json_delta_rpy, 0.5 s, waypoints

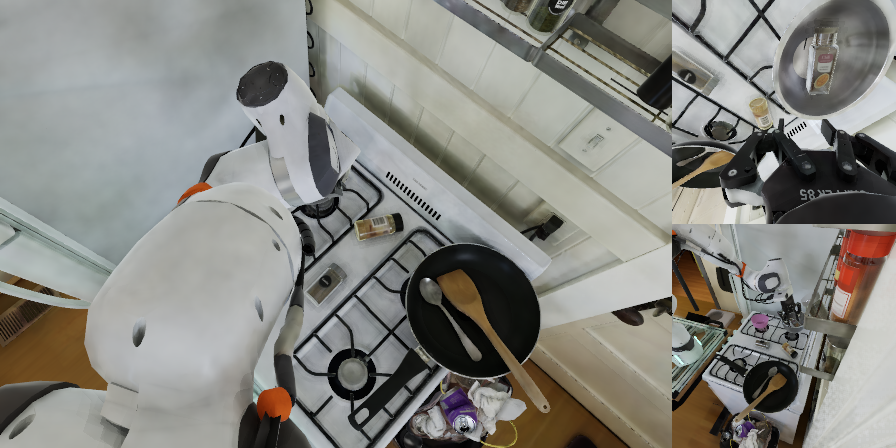R 558 314 157, 32 -10 -94, 67 73 15, 58. Camera 258 48 879, 28 25 -93, 70 -72 1

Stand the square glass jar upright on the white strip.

{"arm": {"position": {"x": 13.3, "y": 59.8, "z": -19.9}, "rotation": {"roll": -7.1, "pitch": -1.0, "yaw": 4.5}, "grip": 0.66}}
